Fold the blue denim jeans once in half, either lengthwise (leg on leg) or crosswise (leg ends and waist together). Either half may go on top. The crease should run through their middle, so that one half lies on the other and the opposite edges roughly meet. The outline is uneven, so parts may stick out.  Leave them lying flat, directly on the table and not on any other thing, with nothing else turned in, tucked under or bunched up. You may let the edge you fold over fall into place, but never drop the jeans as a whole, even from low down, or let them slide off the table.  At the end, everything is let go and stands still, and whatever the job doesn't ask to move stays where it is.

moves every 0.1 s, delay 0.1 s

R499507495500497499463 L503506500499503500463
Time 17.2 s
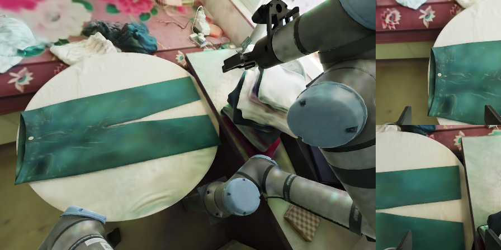C559 R556582351479586547593503536088 L385586281479587544593503538088

R497513491499494498463 L507512499498506501463
R494528480498488496463 L514527498496512502463
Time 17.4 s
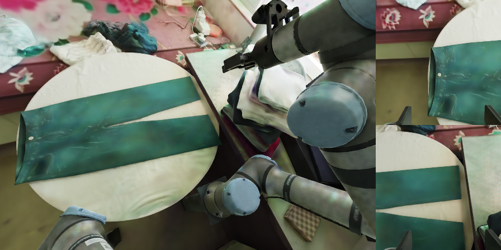C559 R556582351479586546593503537088 L385586281479587544593504537088

R491541471497482494490 L520540497494518502490
R489559460496474491469 L528557496491526503473
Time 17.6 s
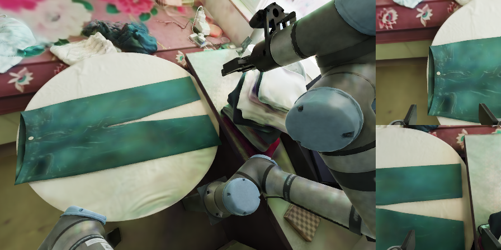C559 R555585349479587545591502540073 L386588281480588543594505533070

R487573452496468488485 L533570496489533504488
R486584448495463486500 L536580495487538505500
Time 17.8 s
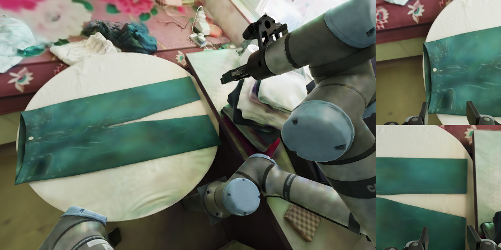C559 R554591345477588542587499549051 L389595280484589542597506524051

R485591446495459485500 L538587495486542505500
R486595447494457484500 L537590494485544506500
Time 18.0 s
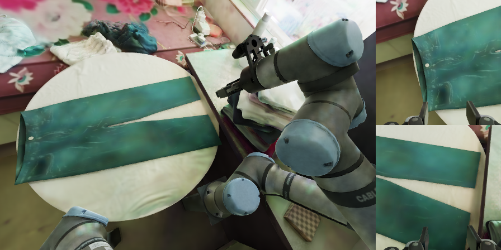C559 R553598340477590538581496558051 L393601280487591540599508513051

R487597449494455484500 L535593494485545506500
R488598453493454484500 L532593495484546506500
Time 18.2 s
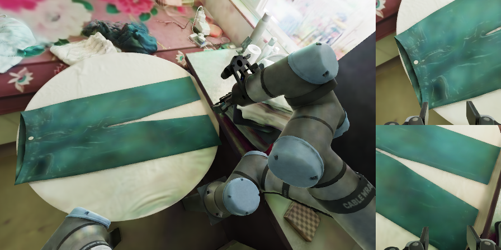C559 R550612332477592530566492575050 L398615279493593536599511490050

R490598456493454484500 L530594495484547506500
R491596461493454484500 L527593495484547506500
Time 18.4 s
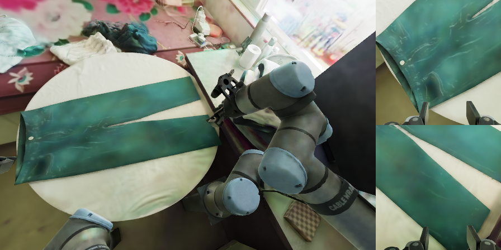C559 R549621328478594525554491583050 L401623279496595532596513475050

R492595465493454484500 L524592495484547506500
R494594471494454484500 L520591495484547506500
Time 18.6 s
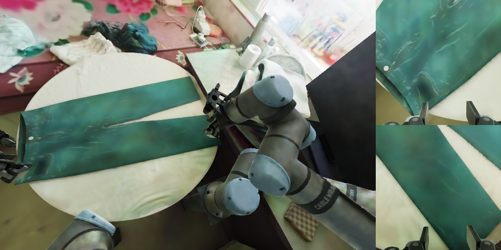C559 R548636322481597516532490594050 L405637278500597524587512452050

R495593475493454483500 L517589496484547505500
R497586481494457485500 L513582496485544505500
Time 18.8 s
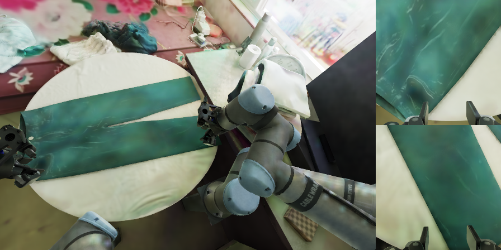C559 R547647318485598511513491599050 L408648278501598517575511435050

R499578486494460486500 L510575497486540505500
R500564490495467488500 L507561497489533504500
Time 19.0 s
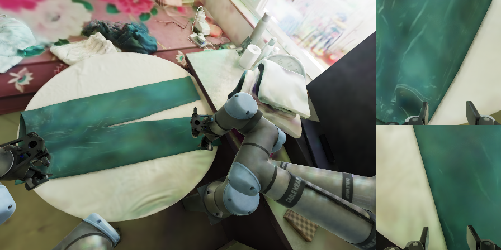C559 R546658316490599506494494600050 L409658278502599511562507422050

R500552493496473490500 L504549498491527503500
R501537496497481493500 L503535498493520502500
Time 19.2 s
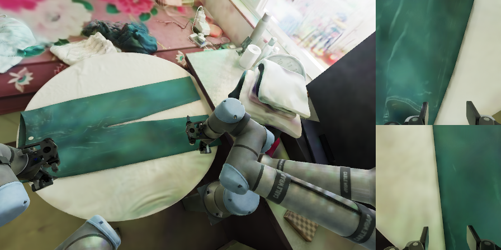C559 R546666314495600502479497598050 L410666277501600505549504413050

R501526498498487495500 L501525499495514502500
R501516499499492497500 L501515499497509501500
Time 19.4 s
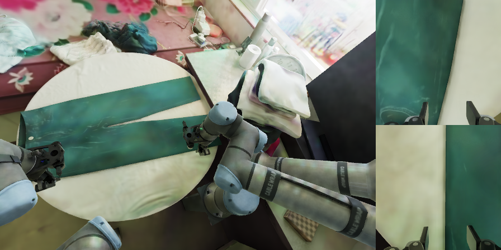C559 R546671314498600501470499595050 L411671277501600502541502409050

R500509500500495499500 L500509500498505501500
R500505500 L500505500
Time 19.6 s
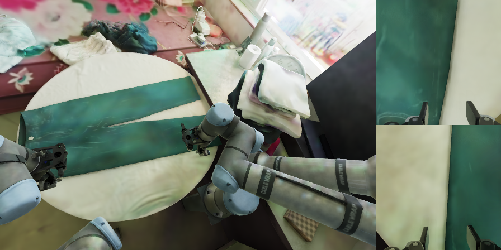C559 R546673314500600500466500594050 L411673277500600501537500407050

R500502500 L500502500
hold
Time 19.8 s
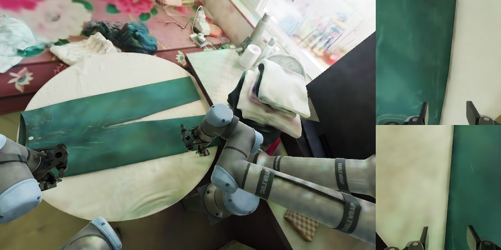C559 R546674314500600500465500594050 L411674277500600500536500407050

hold
hold
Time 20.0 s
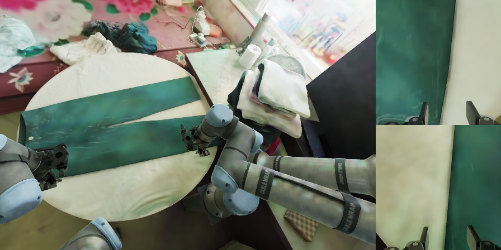C559 R546674314500600500464500593050 L411674277500600500535500406050

hold
R499504502 L500505501
R498509504 L499510503
R498519506 L499519504
R498528507 L499527504
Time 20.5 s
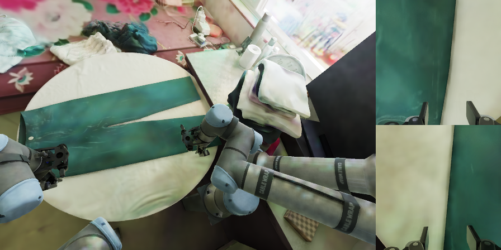C559 R546675314499600501464499593050 L411675277500600500535500406050

R498530506 L499530503
R499530504 L499530502
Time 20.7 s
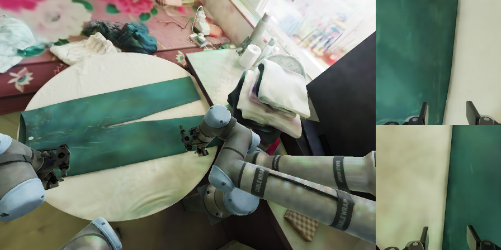C559 R545678315499600501464499593050 L410678278500600500535500406050

R500526503 L500525501
R500521501 L500521501
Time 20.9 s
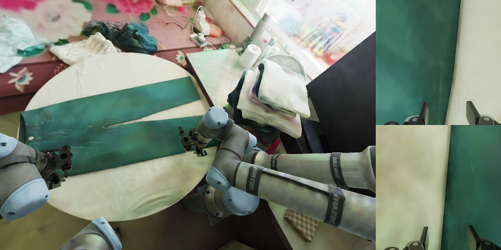C559 R545682315499600501464499593050 L410681278500600500535500406050

R500516501499501499460 L500515501500499500460
R501512500499501499460 L500511500500499500460
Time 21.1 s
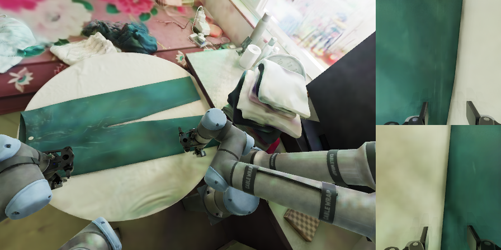C559 R545684316499600501464499593050 L410684278500600500535500406050

R501507500499501499460 L500507500500499500460
R501504500 L500504500
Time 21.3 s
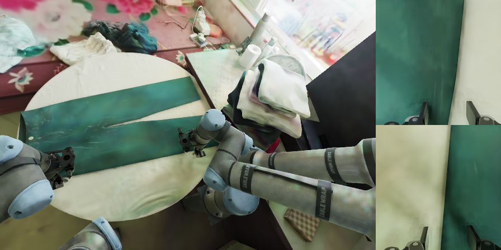C559 R545686316500600501464499593047 L410685279499600500535500406045

R502503499499500499460 L501504498500500499461
R502500501499500499471 L502501498500500499474
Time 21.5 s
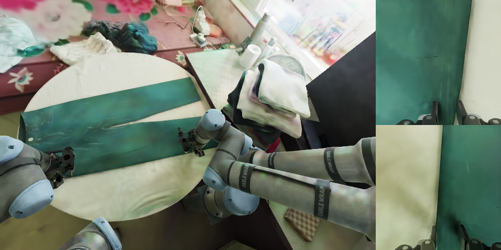C559 R545686316499600501464499593028 L410686279499600500535501406024

R502501502500500499474 L501500499500500499479
R501498499500500499477 L502497497500500499486
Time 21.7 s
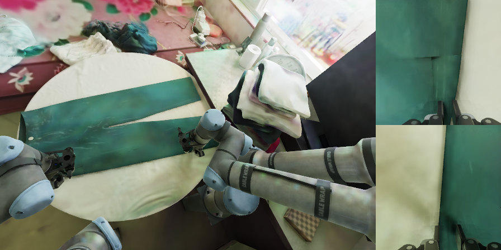C559 R545686316500600500464500593021 L410686278499600500535500406013

R501499499500500500481 L501498498500500499489
R501499499500500500486 L501498498500500499489
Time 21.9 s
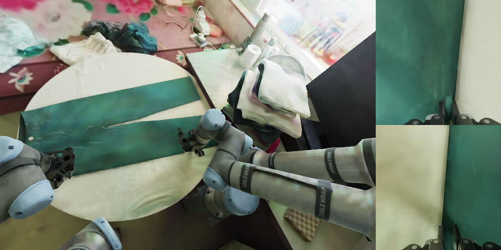C559 R545685316500600500464500593013 L410686278500600500535500406012

R501496498500500500489 L501499498500500500489
R501497498499500500490
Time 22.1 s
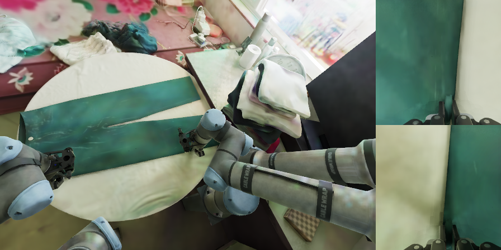C559 R545685316500600500464500593011 L410685278500600500535500406012

R501498498499500500490
R500498498
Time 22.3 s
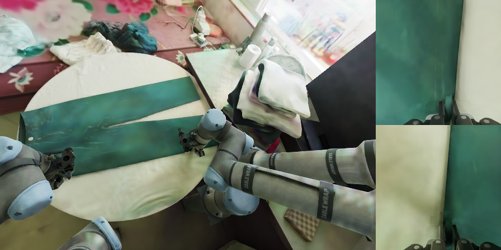C559 R545685316500600500464500593011 L411685278500600500535500406012

R500499499
R500493500500501500490 L500495501
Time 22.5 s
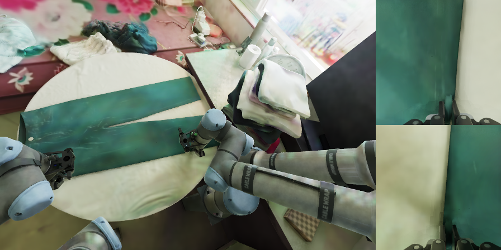C559 R546685315500600500464500593011 L411685278500600500535500406012

R499488501 L500492501500499500490
R499476503 L499484503
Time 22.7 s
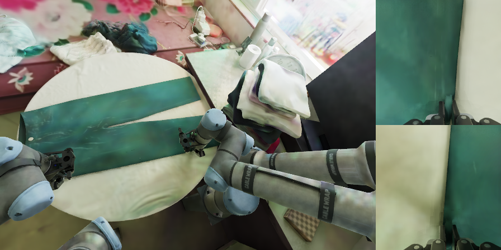C559 R546684315500600500464500593011 L411685278500600500535500406012

R498466505 L498477505
R495452510500501499490 L496468508
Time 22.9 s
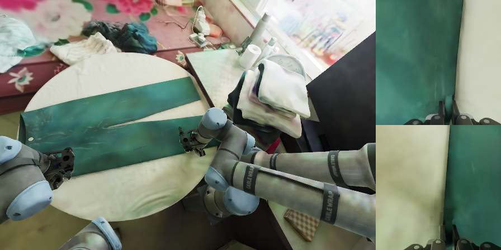C559 R545682315500600500464500593011 L411684278500600500535500406012

R494442514 L495462511
R490432522497500498490 L492456517498500499490
